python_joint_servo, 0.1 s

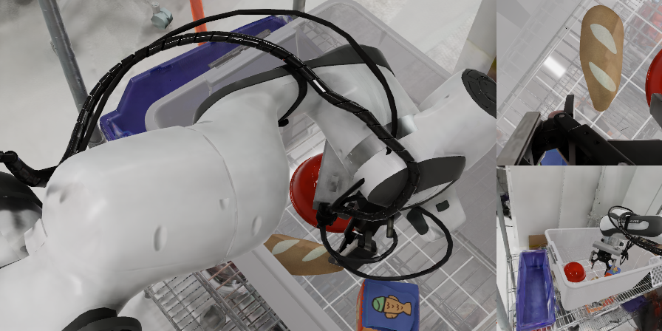R joints -4 65 -1 -52 11 101 42, 711 -10 103, -26 21 -94, 76 65 -7, 75. Camera 357 -255 907, 34 44 -83, 79 -61 0
arm.servo_j([-0.073, 1.132, -0.012, -0.916, 0.195, 1.763, 0.737])
arm.gripper.move(0.075)

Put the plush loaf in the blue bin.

arm.servo_j([-0.066, 1.149, -0.007, -0.977, 0.203, 1.837, 0.731])
arm.gripper.move(0.076)
